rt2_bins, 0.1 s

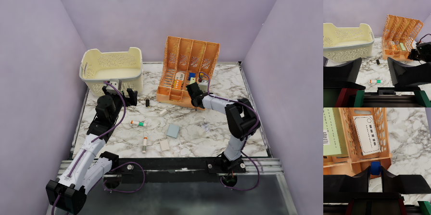R 389 -217 48, 62 -41 -67, -36 -91 22, 30. L 309 209 282, 97 -24 -9, -23 -96 15, 86. Camera -173 45 944, 50 -1 -86, -1 -100 0

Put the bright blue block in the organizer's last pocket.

0 128 128 128 128 128 128 129 128 128 128 128 128 128 0
